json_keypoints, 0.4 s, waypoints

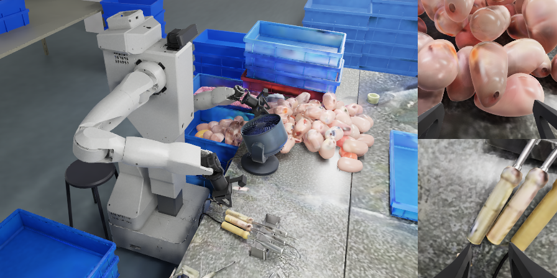R 502 -439 98, 39 9 -92, 22 -98 -1, 37. L 499 285 121, 82 23 -53, 25 -97 -4, 89. Camera 805 -1510 1166, -28 78 -56, 94 34 0
{"right": {"points": [455.6, -449.7, 207.7, 496.2, -410.7, 97.9, 508.6, -466.4, 97.6]}, "left": {"points": [401.0, 257.1, 184.6, 512.5, 232.6, 118.8, 485.2, 337.6, 123.1]}}

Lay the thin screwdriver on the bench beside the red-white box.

{"right": {"points": [472.8, -629.3, 214.1, 492.9, -580.9, 102.2, 526.3, -628.6, 102.8]}, "left": {"points": [401.2, 257.3, 184.4, 512.8, 232.2, 118.7, 485.2, 338.4, 123.0]}}
